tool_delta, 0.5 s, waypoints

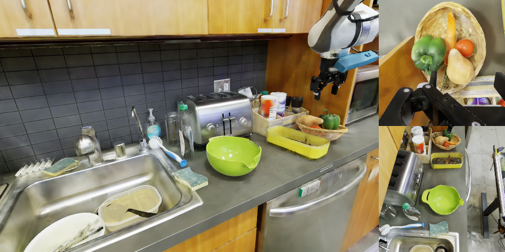R 553 193 796, 15 96 24, -96 20 -19, 75. Camera 403, -2 34 94, 100 6 0

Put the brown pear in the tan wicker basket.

done
